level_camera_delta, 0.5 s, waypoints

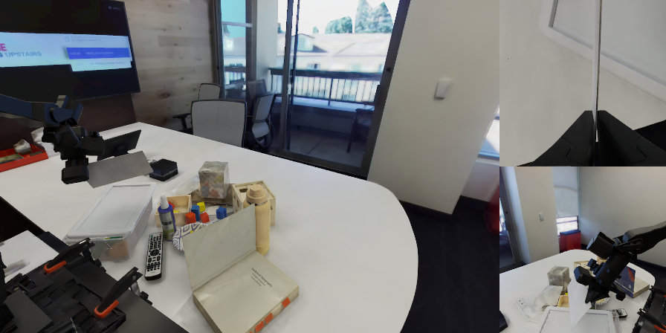R -540 336 706, -21 82 53, 32 57 -75, 1. Camera 644, 0 43 90, 100 1 0

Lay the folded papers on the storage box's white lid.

R453565558505496504499
